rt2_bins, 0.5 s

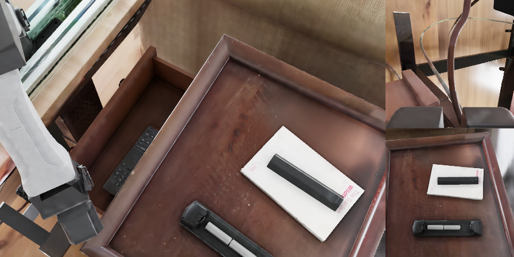R 165 -121 214, -56 -1 -83, -83 -1 56, 0. Camera 540 -226 1025, -22 34 -92, 85 53 0

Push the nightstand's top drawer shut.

0 128 128 127 128 128 128 255
